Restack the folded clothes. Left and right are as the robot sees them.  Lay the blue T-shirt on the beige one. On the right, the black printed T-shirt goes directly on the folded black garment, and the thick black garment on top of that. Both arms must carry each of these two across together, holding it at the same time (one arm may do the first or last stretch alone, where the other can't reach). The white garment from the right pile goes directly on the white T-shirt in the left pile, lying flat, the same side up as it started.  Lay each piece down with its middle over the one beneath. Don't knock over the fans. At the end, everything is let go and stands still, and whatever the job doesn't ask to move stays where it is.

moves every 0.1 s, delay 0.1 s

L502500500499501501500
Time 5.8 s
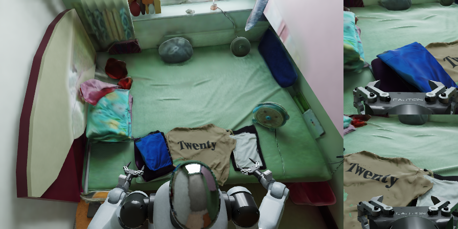C561 R620819333466558574591499542102e590761209 L433820332523557579596498474101e401725200

L503501500499503502500
L507500501498506503492
L510501501496507505492
L515499502495510507488
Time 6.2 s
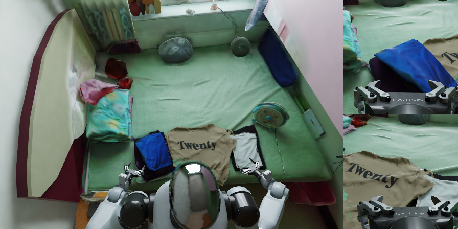C561 R620819333466558574591499542102e590761209 L434821332525559577595499470100e399724201

L519499502494513507492
L519499503494514508489
L520500502493514509492
L521500501493514508489
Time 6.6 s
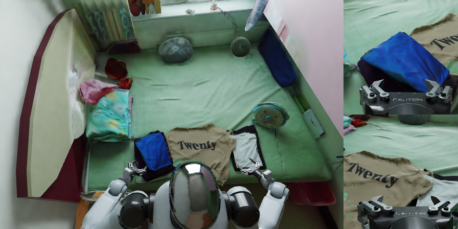C561 R620819333466558574591499542102e590761209 L441821332530570565587507452085e391722211

L521499502493514508493
L519501501493514509490
L520500501494514508493
L520501500493514508489
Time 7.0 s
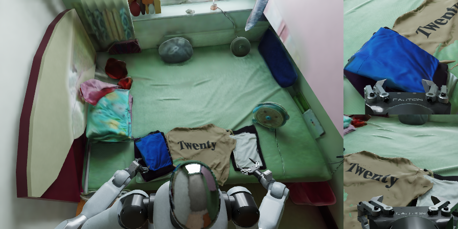C561 R620819333466558574591499542102e590761209 L448822333532580550575511435074e383721226

L519501500493514509492e489502543
L519500501493514509489e493506542
L519502498492514508492
L519501500493514508489
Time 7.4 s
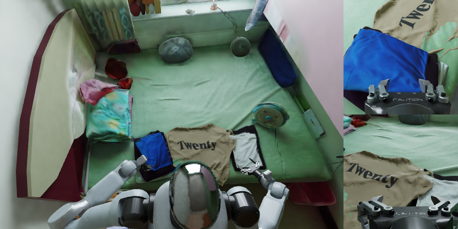C561 R620819333466558574591499542102e590761209 L456822334530589535559512420062e379722243

L512504498492515511493e491454588
L511506496490516513490e505438614
L506507496489518517492e520422633
L499508497488521521489e534415640
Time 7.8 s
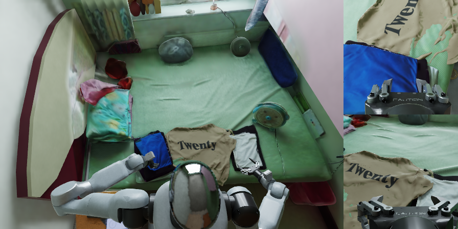C561 R620819333466558574591499542102e590761209 L469821335533591526547508412051e378715268

L488508499488523526492e550405643
L473512504489523529493e560406633
L462515509491521529500e567414614
L459520515495515525500e561438581
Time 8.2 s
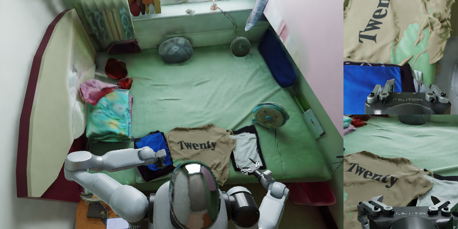C561 R620819333466558574591499542102e590761209 L482823331531595510529500404041e385706297

L476521513499508514500e542475543
L494518500498503504500
L499513502
L499512501e517496513
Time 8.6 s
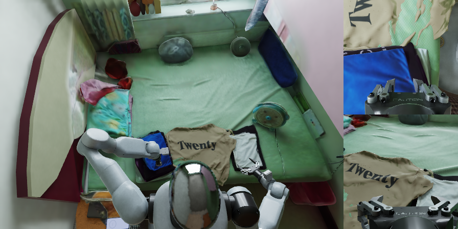C561 R620819333466558574591499542102e590761209 L472831334510600501514500401040e404690321

L499511500e521492516
L497508503
L497508501500501501500
L499505500e516493510
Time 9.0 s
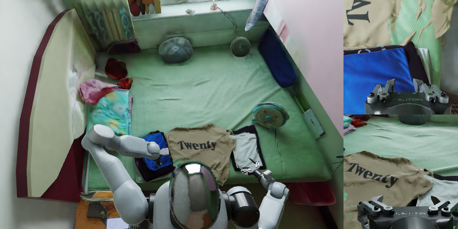C561 R620819333466558574591499542102e590761209 L472834334510600501514500401040e409689325

L499505500e520490513
L497506503
L497507501
L499504501e511497506
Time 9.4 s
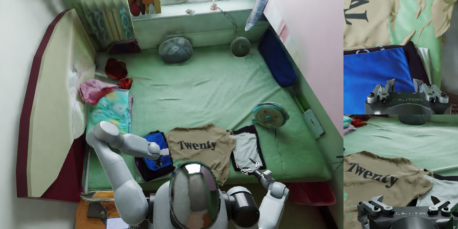C561 R620819333466558574591499542102e590761209 L472837334509600501513500401040e414687329

L499502501e510495506
L498500503
L498500501
hold
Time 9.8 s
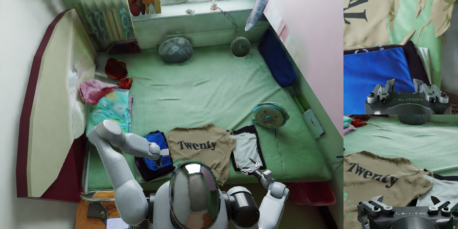C561 R620819333466558574591499542102e590761209 L472837334509600501513499401040e417686330

hold
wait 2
L500503501
L500506502500499501500
L500506501e514498507
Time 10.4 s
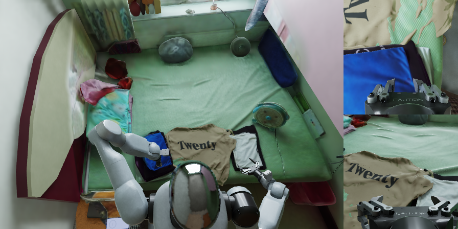C561 R620819333466558574591499542102e590761209 L472838335509600501514500401040e417686331

L501505501e516496508
L499506503
L499505502
L500505501
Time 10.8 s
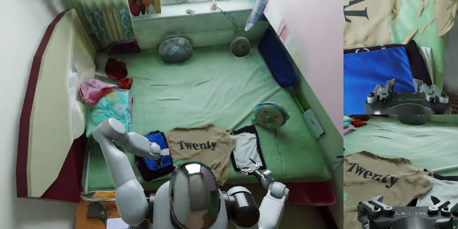C561 R620819333466558574591499542102e590761209 L472840335508600501514500401040e422686333

L501506501501499500500e512500506
L501506500e513499506
L499505500
L499506501
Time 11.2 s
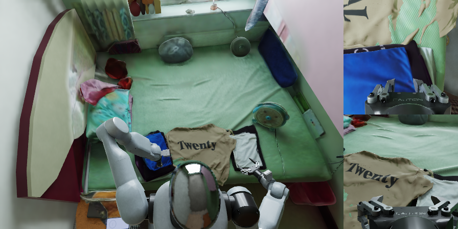C561 R620819333466558574591499542102e590761209 L472842335508600502515501401040e425687334

L500507500
L500507499
L500507500e508503504
L500507500e509502504
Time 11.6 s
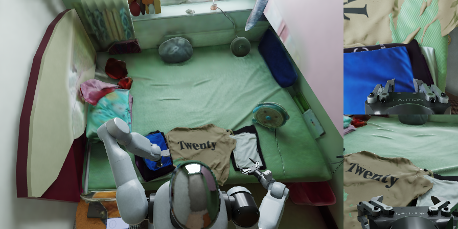C561 R620819333466558574591499542102e590761209 L472845335508600502515501401040e426688335

L500507500
L500507500
L500506499
L500500500
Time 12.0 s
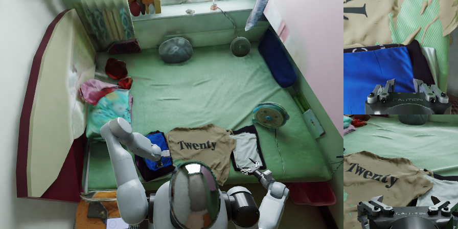C561 R620819333466558574591499542102e590761209 L473847336509600502515501401040e428689336

L500500500
L500500500
hold
hold
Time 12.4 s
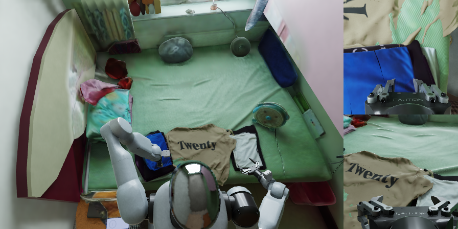C561 R620819333466558574591499542102e590761209 L473847336509600502515501401040e428690336

L500500499500500500461
L500501499500500500461
L500502499500500500473
L500502499500500500492
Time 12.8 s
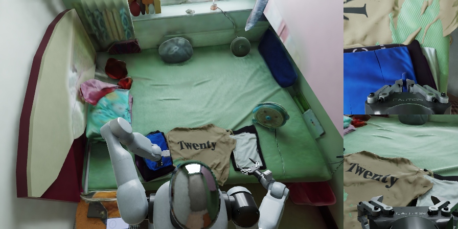C561 R620819333466558574591499542102e590761209 L473847336508600502515501401010e428690336

L500501500500500500492
L500501500500500500492
hold
hold
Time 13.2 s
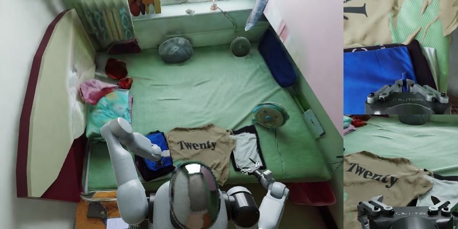C561 R620819333466558574591499542102e590761209 L473847336508600502515501401010e428690336

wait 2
L500497500
L500493501
L499484503
L498478505
L495470510
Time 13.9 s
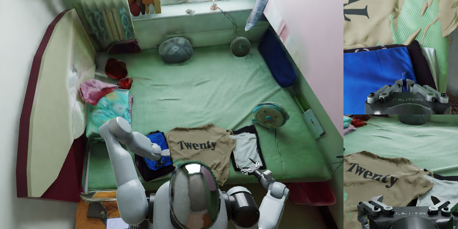C561 R620819333466558574591499542102e590761209 L473843337508600502515501401010e427686335

L493464512
L492459519
L491457521
L491456525500501499492
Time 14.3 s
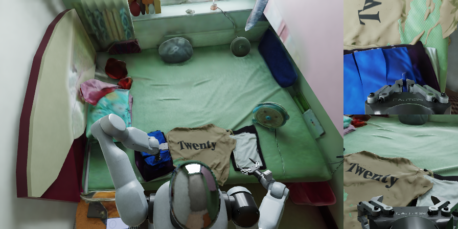C561 R620819333466558574591499542102e590761209 L470828343509600502515501401010e424672331

L492456527501501498492
L494455527501502495492
L496454527501503494492
L496453528501504493491
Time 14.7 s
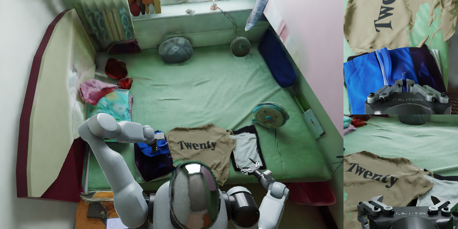C561 R620819333466558574591499542102e590761209 L467810353513599502512500401010e420658323

L499453528501505491492
L499454528501504491492e478488477
L500455527501504491492e478494479
L502461524502504492492
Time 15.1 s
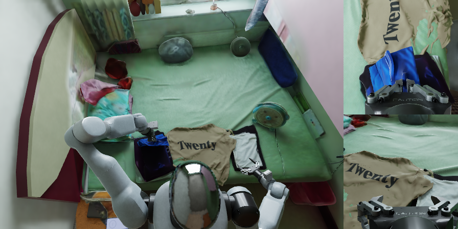C561 R620819333466558574591499542102e590761209 L467791363526597500505499400010e414650314

L501467521502503493492
L501477513501502495491
L500484511501501497492
L502491505
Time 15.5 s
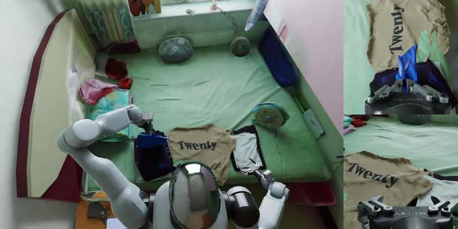C561 R620819333466558574591499542102e590761209 L467780370534594500501500400010e410649310

L501495503
L501497501
L501497501
L501498500
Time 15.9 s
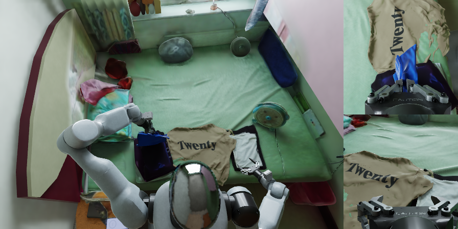C561 R620819333466558574591499542102e590761209 L467779370534594500501500400010e410649310

hold
hold
hold
hold
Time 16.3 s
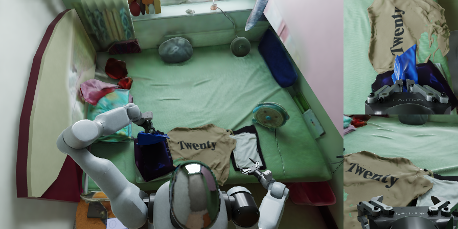C561 R620819333466558574591499542102e590761209 L467778371535594500501500400010e409649309

hold
hold
hold
hold
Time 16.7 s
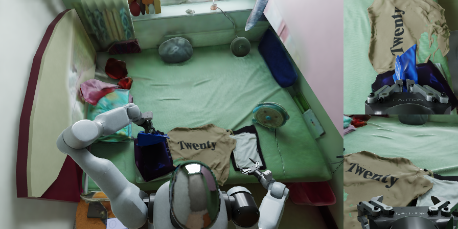C561 R620819333466558574591499542102e590761209 L467778371535594500501500400010e410649310

L505501502
L510501504500502500491
L520503508501503499491
L527503511502503499492
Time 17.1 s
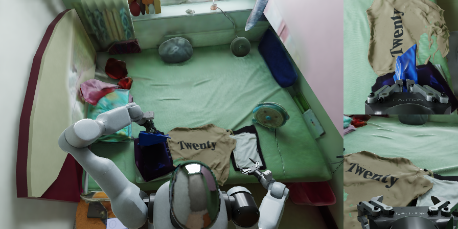C561 R620819333466558574591499542102e590761208 L470778371535594500499500400010e411649311

Re507494496 L532503513502503499492
Re508493495 L533502514502503499491
R499501498 L531503514502503499492e511513516
L531503514502503498492e510515516
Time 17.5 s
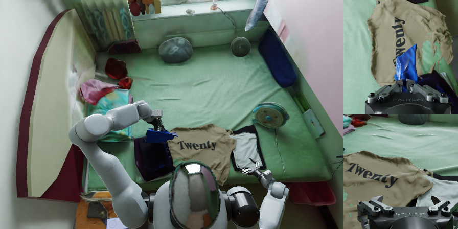C561 R620819333466558574591499542102e592760208 L484779376537593500493503400010e418651318

L532503515502503498492
L534503515502504499491
L522502511
Re507494496 L521502511501502499491e509510510
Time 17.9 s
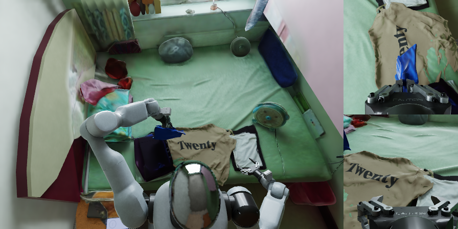C561 R620819333466558574591500542102e592759207 L497780381539592500488505401010e424656324

Re507494496 L527503513502503498492e511514512
L534503513502504498491
L521501510
R501501501500499499500 L521501511501501499491
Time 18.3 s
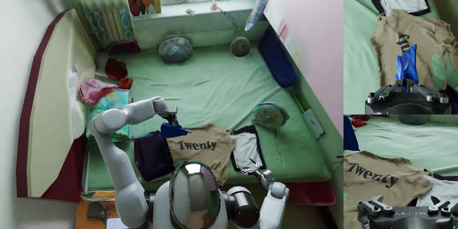C561 R620819333466558574591499542102e593758207 L507781385541591500484507402010e429660329

R502501500 L528503513501502499492
R503502500499498499500 L535503513502504498491
R502502500 L521501510502502499491e506516508
R503502500499497498491 L520502511501502499491e505519508
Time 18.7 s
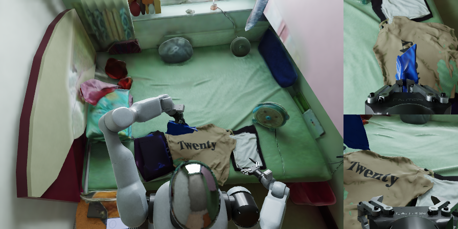C561 R620819333465559573590499544102e595758207 L518782389542591500480510403010e437663333

R504503500498495497491 L529502513501503498491
R505503500498495497493 L536502515502503498491
R503502500499497498500 L522501511
R504504500498495497493 L520502511502502499492e507519507
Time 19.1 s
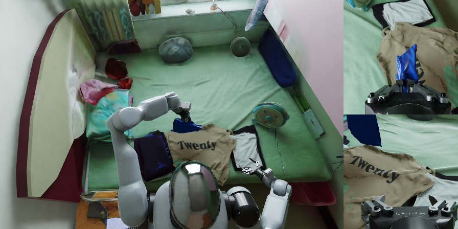C561 R621820333464562570587496549093e600756209 L530783393544590500476511404010e443670337

R507505500497492495494 L527502513502503499492e512525508
R509505501497491495500 L536502513501503498492
R505504500498495497500 L523500511
R507505500497494496493 L520504511502501498491
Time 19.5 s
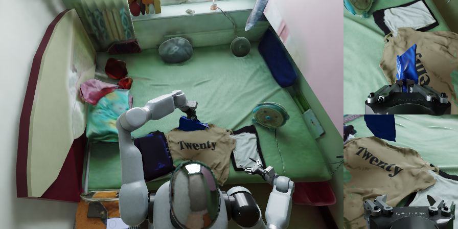C561 R624822333461566564582493557087e606755212 L540784397545589499472513405010e449677340

R509507499496490494493 L526509512502502498492e517527506
R510504502497491494495 L527510508501503499492e517529505
R510507500496490494492 L524514505501502498492
R511509499495487492493e531482515 L520521506
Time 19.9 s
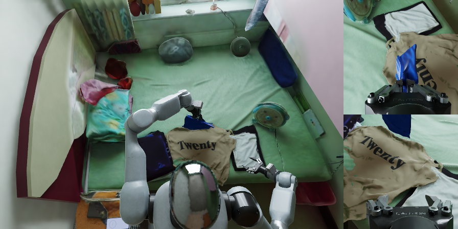C561 R627824333459572555573490568080e614752216 L550787400547588499468516407010e455686342

R513507501495487492489e532480516 L514530494
R512508499495488493493 L506532487500501500492e496528500
R509507499496492495500 L500526488e490526500
R508505500497492495493 L502523481
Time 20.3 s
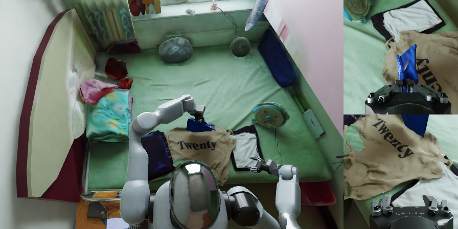C561 R631827332458580543559488580069e624745223 L554798398547588499467517407010e458694342

R508506499497491494493e520483513 L502523479
R510505500497491494495e521481514 L500528474
R509507498496491494492 L500529471e486522497
R509507498496491495493 L500527471e484524496
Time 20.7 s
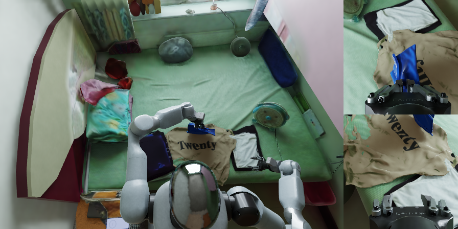C561 R635829332460585534547487587061e631740228 L555808390548588499467517407010e454701342

R509505500496491495495 L502525468
R507504500498494496500e512487511 L502515480
R506503501498494496493e512486511 L500516480
R508506497496492495494 L499522477
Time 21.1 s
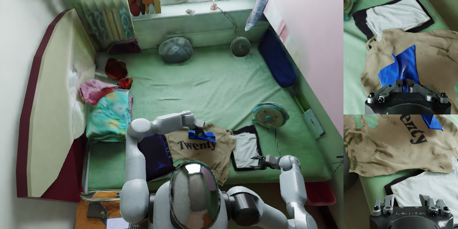C561 R638831332463589526536488592055e635737233 L556815380548588499467517407010e450708341

R509505499496491495500 L498528468e489526493
R506503500498495497500 L499518479e491523494
R507503501498495496493 L502515481
R509505499497492495493e511487515 L502519478499499500492
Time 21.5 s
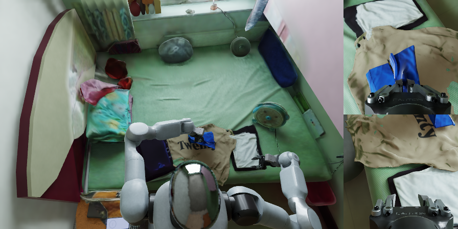C561 R640833332466592518526490596049e639734238 L555824372548588499467517407010e447715339

R510504501497490494495e512485518 L500527467
R507503500498494496500 L499518479
R505504500498495497493 L499517480498501501492e497517494
R508505499497492495494 L499521478498500501491e498522492
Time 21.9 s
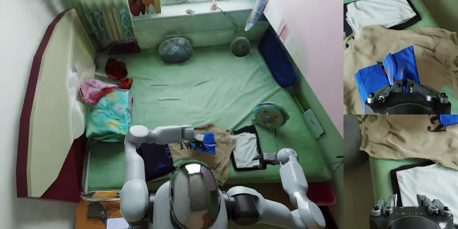C561 R643835331471595511515493599043e641730243 L555831363548588498467516407010e446720337

R510504501497491494500 L500527469496500501492
R507502502498495497500e505492512 L501516481
R505505501498496498500e504494511 L500516481498500501492
R508509499498494496500 L500522476497500502492
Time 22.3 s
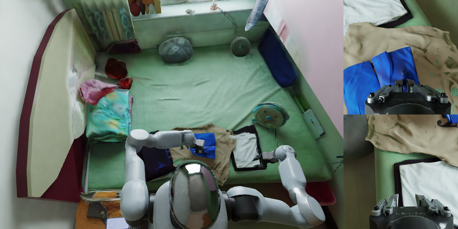C561 R645837331475597506505495600038e642729248 L555838355547588495467512406010e446726335

R507511500498493496500 L499528468496500502492
R504507500498496498500 L499518481e500518491
R503509501499498498500 L498518482498500502492e500519491
R505514500499497498500e499503508 L500520479497499501492
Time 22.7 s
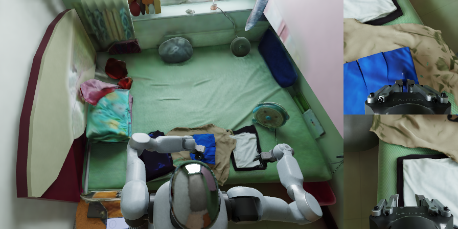C561 R648841331480598501497499600038e642731252 L556847345545589491466508406010e447733332

R502516499499497499500e499504509 L499522475496500501492
R504510500 L499516483497500501492
R502509500 L499513487
R502510500500500499500 L499513487498500501492
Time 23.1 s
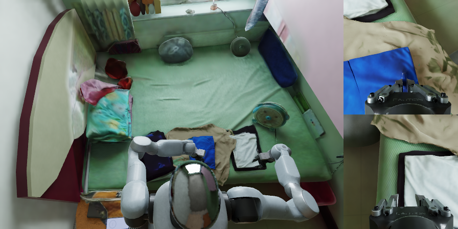C561 R649846331482598499493500600038e641733254 L556853338545589488467504406010e447738329

R501510500 L499513486
R501508501 L500510490e501511493
R502506500 L499509491499500501492e500511493
R501505500 L499506492
